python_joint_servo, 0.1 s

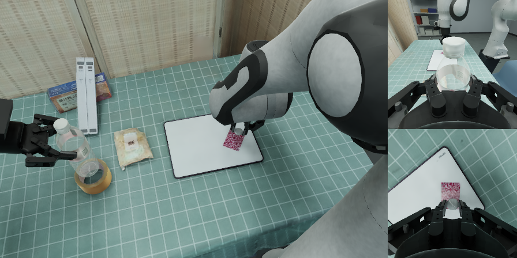R joints 16 5 -19 -152 4 157 -14, 426 -281 75, 1 0 -100, -62 -78 -1, 27. L joints 37 5 -17 -137 -53 97 100, 415 192 216, -10 -90 -43, -100 10 2, 62. Camera -8 4 803, 54 -16 -83, -28 -96 1
right.servo_j([0.271, 0.086, -0.331, -2.647, 0.073, 2.732, -0.242])
right.gripper.move(0.027)
left.servo_j([0.640, 0.096, -0.293, -2.391, -0.933, 1.686, 1.740])
left.gripper.move(0.062)

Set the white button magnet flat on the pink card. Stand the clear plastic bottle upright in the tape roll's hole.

right.servo_j([0.274, 0.126, -0.322, -2.612, 0.099, 2.725, -0.234])
right.gripper.move(0.000)
left.servo_j([0.650, 0.085, -0.285, -2.419, -0.961, 1.696, 1.766])
left.gripper.move(0.022)
